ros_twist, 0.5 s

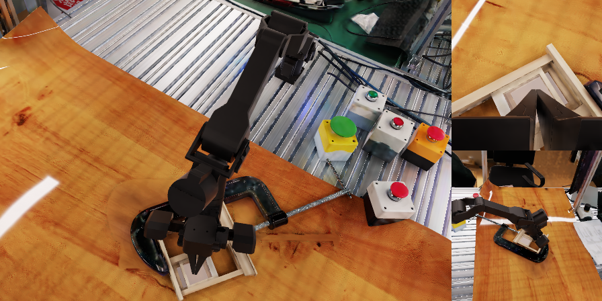R 605 81 26, 54 24 -80, 39 -92 -1, 0. Camera 824 176 691, -57 -22 -79, -50 86 12

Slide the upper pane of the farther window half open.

twist: {linear: {x: 0.025, y: -0.019, z: 0.046}, angular: {x: 0.00, y: 0.00, z: 0.01}}
gripper: {position: 0.000}
